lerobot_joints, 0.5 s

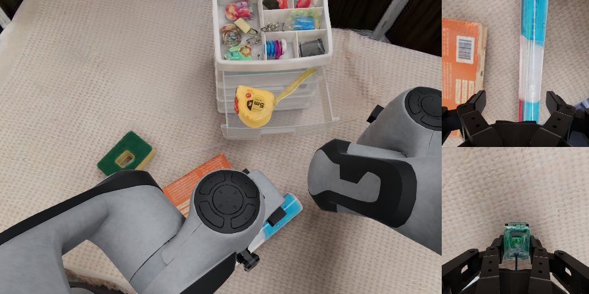R joints 18 4 -14 -156 2 159 -22, 397 -229 54, -1 0 -100, -36 -93 1, 31. L joints -19 -19 -36 -167 -22 150 -42, 219 -3 107, 1 0 -100, -60 -80 0, 79. Camera 131 -15 843, 33 7 -94, 22 -98 0
{"right_j1.pos": 17.9, "right_j2.pos": 4.0, "right_j3.pos": -14.0, "right_j4.pos": -156.1, "right_j5.pos": 2.4, "right_j6.pos": 159.3, "right_j7.pos": -22.5, "right_grip.pos": 37, "left_j1.pos": -18.8, "left_j2.pos": -19.0, "left_j3.pos": -36.0, "left_j4.pos": -167.2, "left_j5.pos": -22.0, "left_j6.pos": 149.9, "left_j7.pos": -42.0, "left_grip.pos": 93}

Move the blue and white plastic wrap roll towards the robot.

{"right_j1.pos": 17.7, "right_j2.pos": -11.3, "right_j3.pos": -14.6, "right_j4.pos": -155.9, "right_j5.pos": -4.9, "right_j6.pos": 144.7, "right_j7.pos": -20.5, "right_grip.pos": 0, "left_j1.pos": -18.8, "left_j2.pos": -19.0, "left_j3.pos": -36.0, "left_j4.pos": -167.2, "left_j5.pos": -22.0, "left_j6.pos": 149.8, "left_j7.pos": -42.0, "left_grip.pos": 93}
